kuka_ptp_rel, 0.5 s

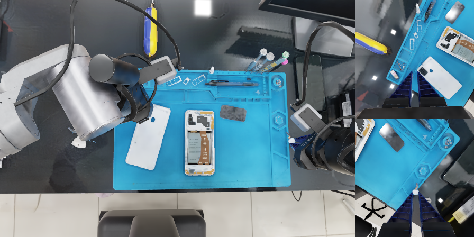R joints -18 -72 27 -108 -67 69 -99, 314 -353 46, 15 12 -98, 64 -76 0, 16. L joints -60 36 -59 -86 61 65 92, 420 21 48, 18 -33 -93, -88 -48 0, 15. Camera 301 11 693, 10 -11 -99, 1 -99 11

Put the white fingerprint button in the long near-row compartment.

R: PTP_REL {A1 -8.62, A2 6.80, A3 4.93, A4 0.81, A5 3.09, A6 5.36, A7 -0.86}
R: GRIP(12.7)
L: PTP_REL {A1 1.14, A2 4.40, A3 0.63, A4 -2.18, A5 4.80, A6 2.32, A7 12.50}
L: GRIP(15.6)
